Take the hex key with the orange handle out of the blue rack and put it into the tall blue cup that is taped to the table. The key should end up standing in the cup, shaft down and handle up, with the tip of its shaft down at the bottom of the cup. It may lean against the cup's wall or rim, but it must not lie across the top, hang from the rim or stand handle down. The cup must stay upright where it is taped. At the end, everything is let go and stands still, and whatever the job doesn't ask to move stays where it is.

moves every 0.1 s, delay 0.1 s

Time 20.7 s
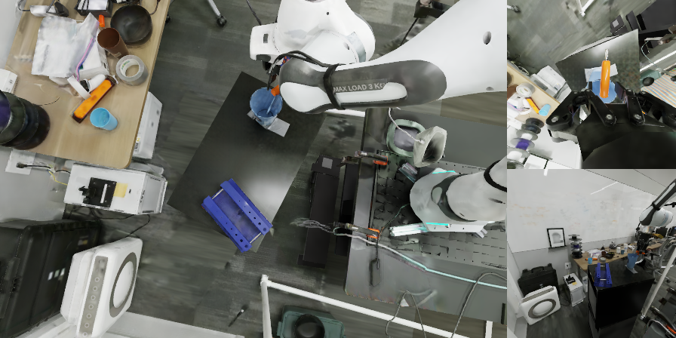C583 R516685325493600496566501425057e600555269

R507439500502501500526
R510459499502502499517
R511482499502502499508
R511496500502502498500
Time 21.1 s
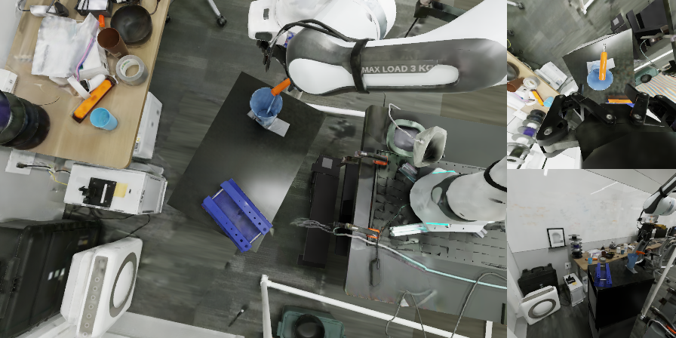C583 R514669325491599495567502425088e608552267

R510501501503502498500
R510501501503502498500
R508501500502501498500
R505499498
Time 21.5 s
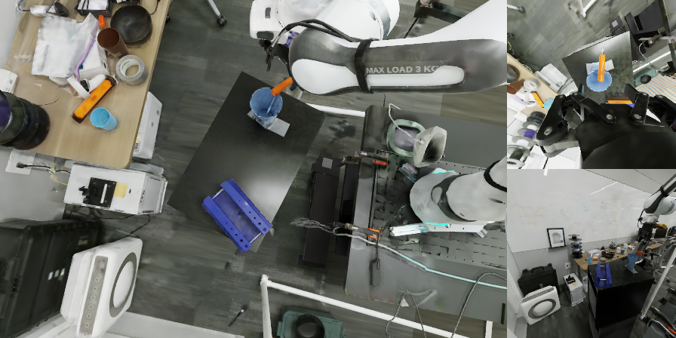C583 R516669326493600496566501425088e609551267

R502497498
R501497498
R500497498
hold
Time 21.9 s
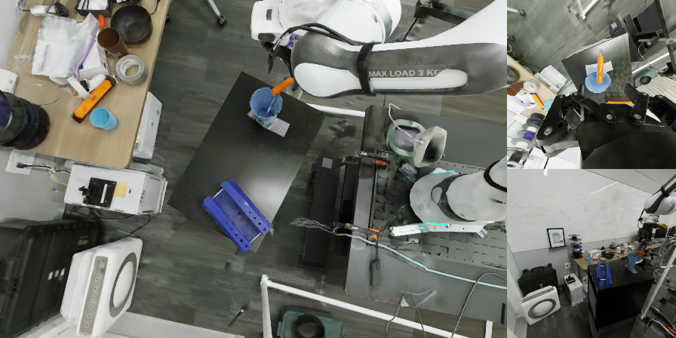C583 R517669325494600497565502424088e610551266

hold
hold
R499501501
R499501501
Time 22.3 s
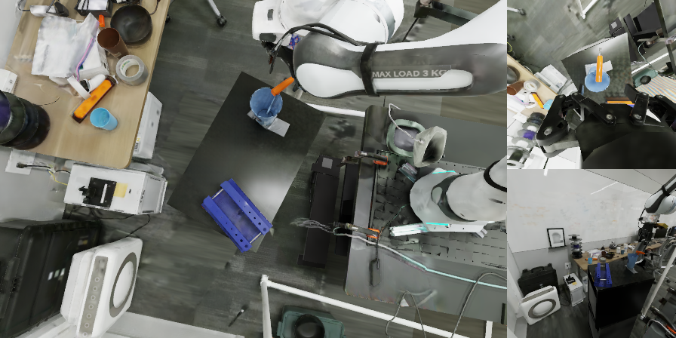C583 R517668325493600496566502424088e610551266

R499501501
R499501501
R499501501
R499501501
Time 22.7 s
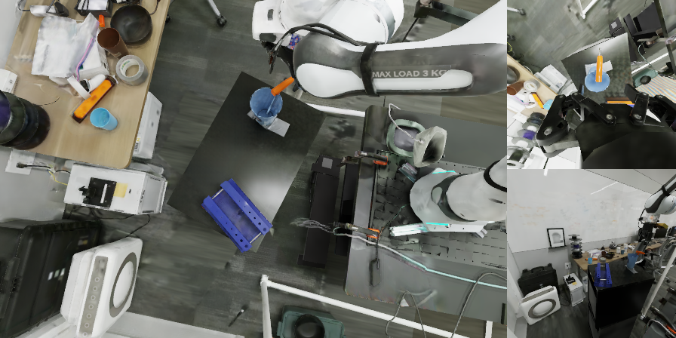C583 R517668325493600496566502424088e610551266

R499501501
R499501501
R499501501
R499501501
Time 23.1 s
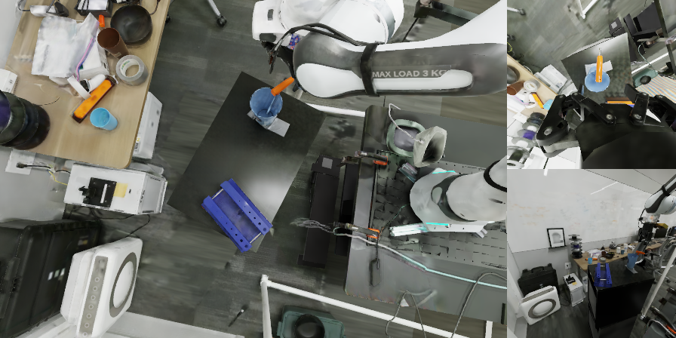C583 R517668325493600496566502424088e610551266

R499501501
R499501501
hold
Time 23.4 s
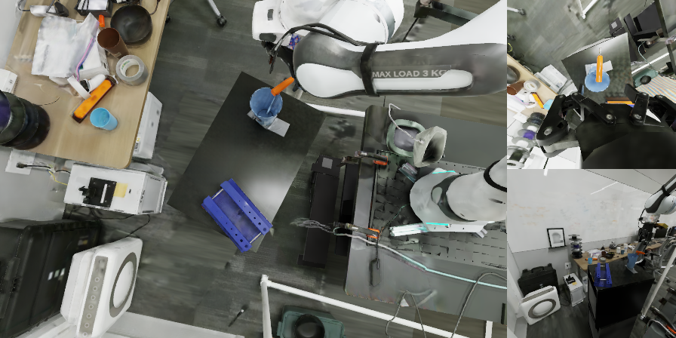C583 R517668325493600497566502424088e610551266

done
